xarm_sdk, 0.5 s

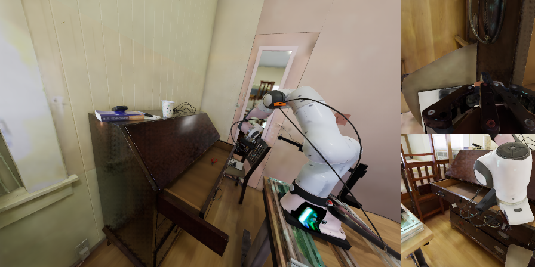R 334 -558 -47, 37 0 -93, 93 -4 37, 0. Camera 348 584 438, 32 -89 -32, -91 -39 16
arm.set_servo_cartesian([334.4, -558.2, -47.2, 158.6, -0.6, 87.7])
arm.set_gripper_position(0)

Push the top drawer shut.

arm.set_servo_cartesian([337.7, -561.2, -48.2, 158.6, -0.2, 87.4])
arm.set_gripper_position(3)
